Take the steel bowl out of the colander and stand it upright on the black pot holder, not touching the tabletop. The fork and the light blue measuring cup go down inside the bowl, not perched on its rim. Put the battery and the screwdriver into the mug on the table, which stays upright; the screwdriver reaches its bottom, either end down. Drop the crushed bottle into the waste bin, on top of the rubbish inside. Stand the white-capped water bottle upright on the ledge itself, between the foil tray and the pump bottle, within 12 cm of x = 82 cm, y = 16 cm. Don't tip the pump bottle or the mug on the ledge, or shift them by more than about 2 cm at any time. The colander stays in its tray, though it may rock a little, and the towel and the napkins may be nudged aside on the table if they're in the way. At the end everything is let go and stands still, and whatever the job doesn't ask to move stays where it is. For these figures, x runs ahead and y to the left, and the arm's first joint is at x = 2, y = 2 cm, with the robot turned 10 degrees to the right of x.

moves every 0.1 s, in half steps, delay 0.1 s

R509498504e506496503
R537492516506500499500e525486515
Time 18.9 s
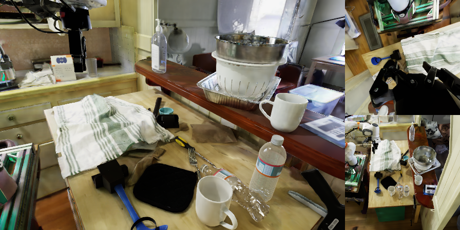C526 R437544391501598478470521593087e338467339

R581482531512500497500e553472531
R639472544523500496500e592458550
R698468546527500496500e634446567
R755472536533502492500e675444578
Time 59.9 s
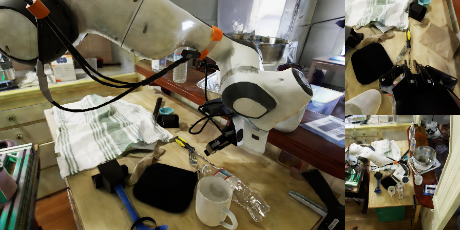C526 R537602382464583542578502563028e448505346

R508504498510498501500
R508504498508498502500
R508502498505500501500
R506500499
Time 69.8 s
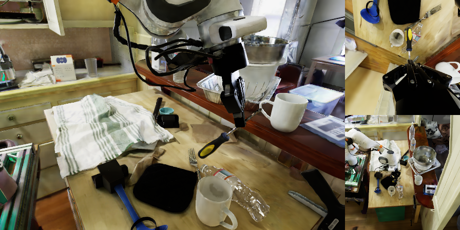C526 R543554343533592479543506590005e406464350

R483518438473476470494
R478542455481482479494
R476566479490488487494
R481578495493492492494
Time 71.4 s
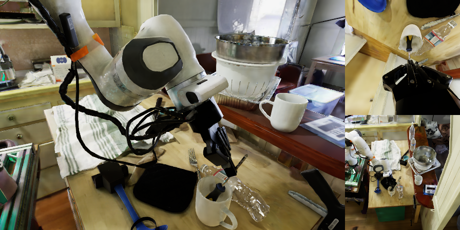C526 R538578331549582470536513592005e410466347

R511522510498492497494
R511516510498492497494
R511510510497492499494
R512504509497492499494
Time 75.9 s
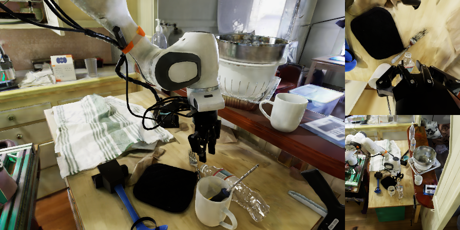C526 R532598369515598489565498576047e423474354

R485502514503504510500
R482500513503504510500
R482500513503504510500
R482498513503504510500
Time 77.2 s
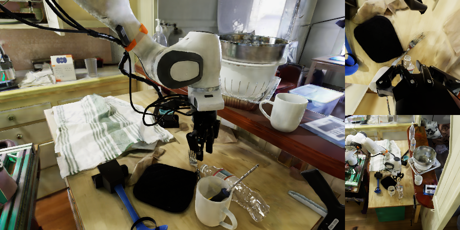C526 R531598371510599491567500574047e424474354

hold
hold
hold
hold
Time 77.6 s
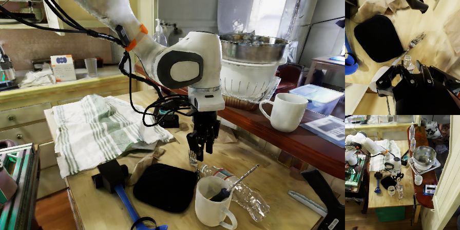C526 R531598371510599491567500574047e424474354

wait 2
R502516499500502500492
R502534496500504500492
R504548495500506500495
R506560494499506498500
R510562494499506498500
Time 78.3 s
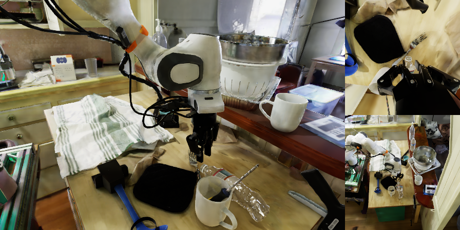C526 R530601371509599491567501574039e425475354

R516560495500506496500
R517556497499506494500
R520554498499506494500
R520540498497504495500
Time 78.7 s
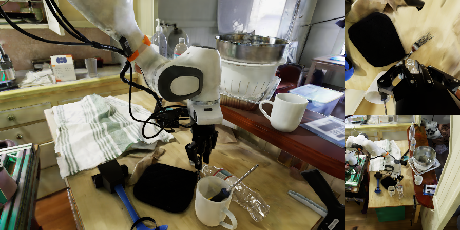C526 R530607370508599492568501574039e428477354

R518530499497504495500
R521518500496504493500
R521514500496504493500
R519512501496504493460
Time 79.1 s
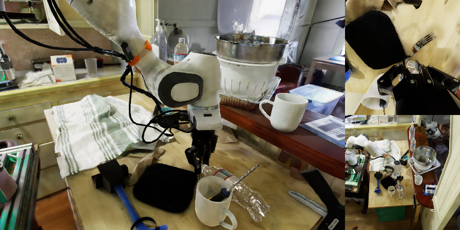C526 R530610370507599493568501574039e429479354

R518514499496504493460
R514514501497502495464
R510512501498502497473
R505510501499502498475
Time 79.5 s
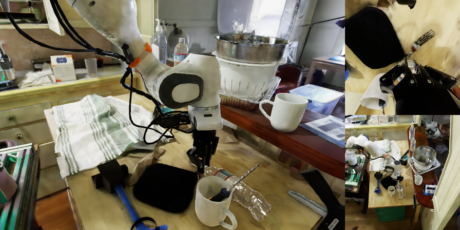C526 R531611370510599491569500573024e430479354

R502508499500500500476
R497490499500500500476
R493470500
R493440511504500507490
R491410524510500513490
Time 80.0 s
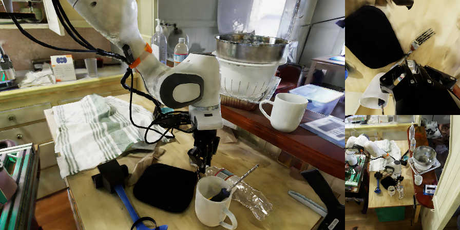C526 R532610370511599491569499572024e430479355

R487394538514500515490
R483388547515496517490
R481400543515494517490
R479412540515494517490
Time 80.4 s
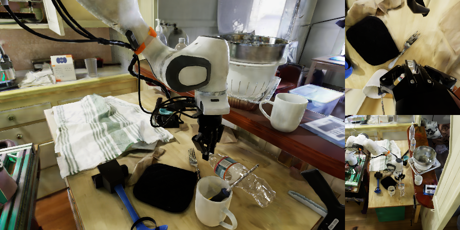C526 R534600375507600494571499571023e428478355

R478438527512494516490
R477458516510494513490
R476472507508494509490
R475478505508496509490
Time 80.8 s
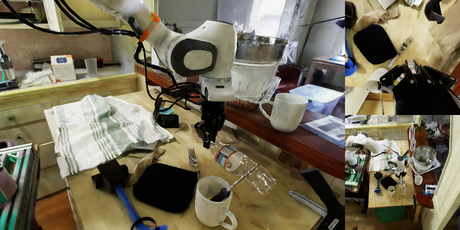C526 R535593379504600497570500571023e427477355

R475480505507496508490
R475480505507494508490
R479478503506494506490
R485480502503496505490
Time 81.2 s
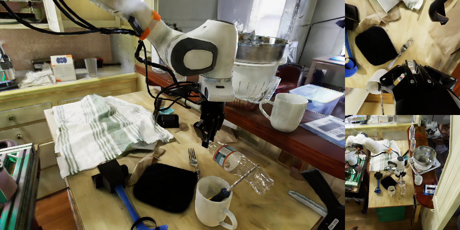C526 R533592379501600499570500572023e426476355

R490486499
R496494500
hold
R500506500
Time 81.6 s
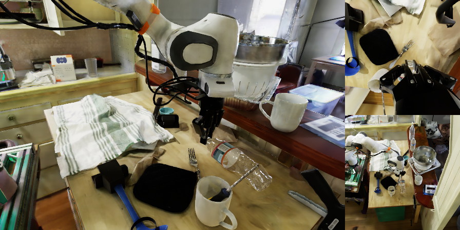C526 R532590379499600500569500573023e425475354

R500506500
R500506500
R500506500
R500506500
R500506500
R502504499
R502504499
R504502500
R504502500
R504502500
R504502500
R504500500
R504500500
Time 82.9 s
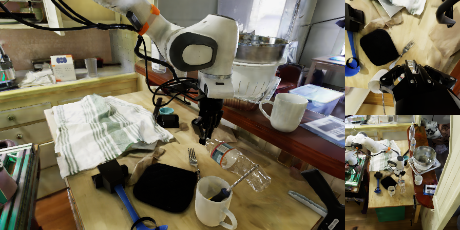C526 R531590379499600500569501573023e425475354

R504500500
R483498522502494496490
R462498543504488495490
R451496552504486495490
R431492561506482494490
R421484563506480494490
R415482561506478494490
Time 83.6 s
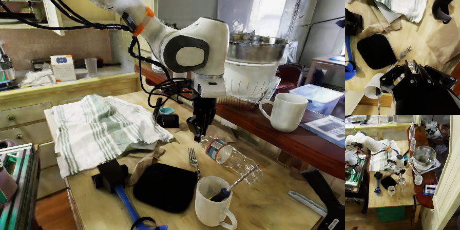C526 R527592387500600502564498576023e423474355

R411480561506476494490
R409482562508476493490
R411482561508478493490
R410484560506478494490
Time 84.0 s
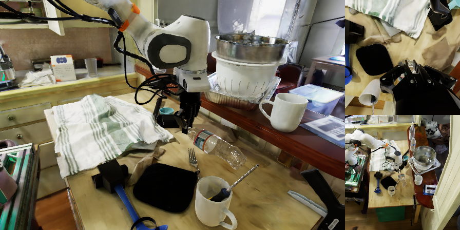C526 R517591397502600506556494583023e417470357

R410484560506476494490
R412484559506476494490
R413484560507476492490
R414484559507476492490
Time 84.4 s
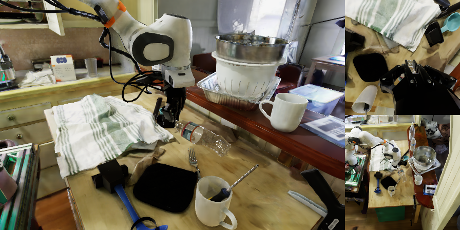C526 R506591408502600510547491588023e410466359

R415484557507478492490
R414484555505478493490
R414484555505478493490
R416484554505478493490
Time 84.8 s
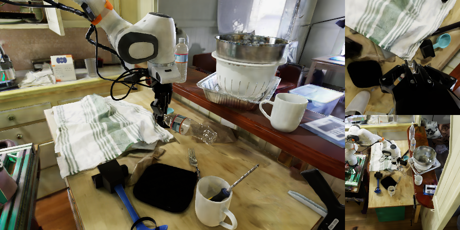C526 R495590418503599513538487592023e404464361

R416484554507476492490
R416484554507476492490
R417486553507476492490
R416486551505478493490
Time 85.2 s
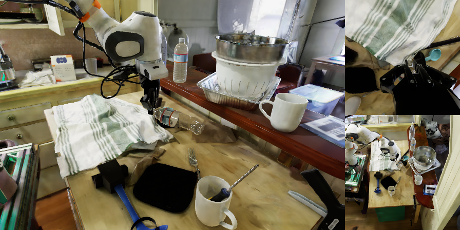C526 R484589428503598517527483595023e399462362

R416486551505478493490
R418486550507478492490
R418488550506478490490
R417488548506478490490
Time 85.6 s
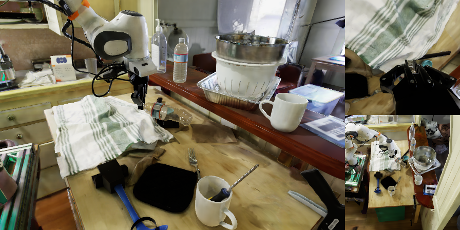C526 R473589438502598521517479596023e394461364

R419488547506478490490
R417488548505480493490
R418488546503484494490
R420488545500486493490
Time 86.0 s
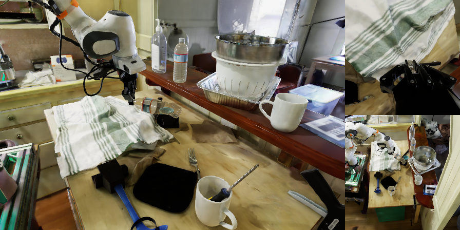C526 R461589447502597524508476597023e389460365

R421490546499488494490
R419490547500492496490
R419490547500494496490
R419492547500494496490
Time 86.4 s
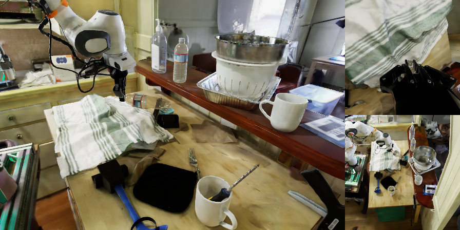C526 R449588455500597525500475597023e386460366

R418492546499494494490
R421492544499496494490
R421492544499496494490
R421494544499494494490
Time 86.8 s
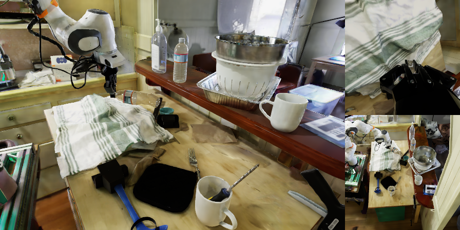C526 R437588464499597525496475597023e384460367

R423496543499494494490
R422496545499494494490
R422498548499494494490
R423500550500494496490
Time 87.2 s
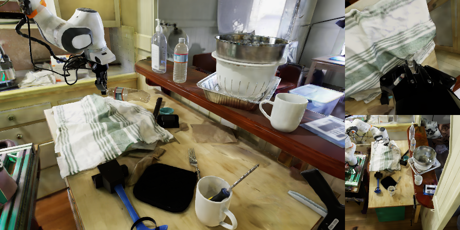C526 R425588471499597525492475597023e382460368

R420500554501492497490
R420500558501492497490
R422500562502492499490
R422500564502494499490
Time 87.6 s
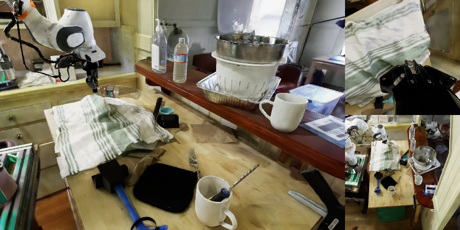C526 R413588477499597524487476596023e382460370

R420500565502494499490
R420500565500494500490
R417500565501494502490
R416500566501492502490
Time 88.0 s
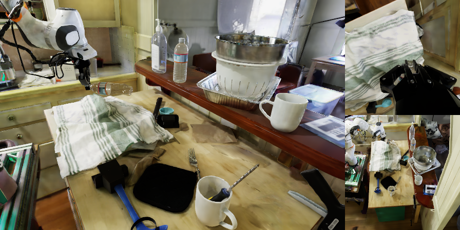C526 R401588485499597524483476596023e385462373

R417502565501492502490
R416502563500492500490
R418502562498494501490
R421502560497494499490
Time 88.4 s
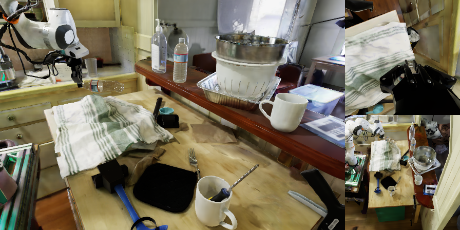C526 R388588493497597525478475594023e388464378

R423502559497494499490
R424502561497494499490
R426502560496494498490
R424504561495494499490
